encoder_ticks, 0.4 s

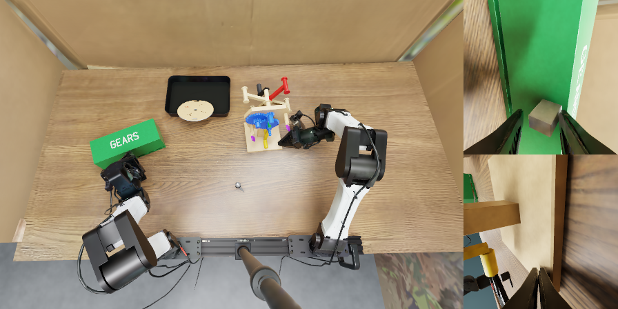R joints -6 130 83 -56 -54 -15, 377 -154 24, -3 81 -58, 3 -58 -81, 0. L joints 30 82 17 33 6 -86, 312 409 70, 79 34 -52, 48 20 86, 33. Camera 33 34 893, 33 1 -94, -1 -100 -1
1976,3523,2989,1411,1437,1877,0,2388,2984,2246,2424,2111,1067,33

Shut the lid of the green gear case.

1986,3543,2972,1419,1492,1877,0,2403,3006,2208,2504,2138,1077,34
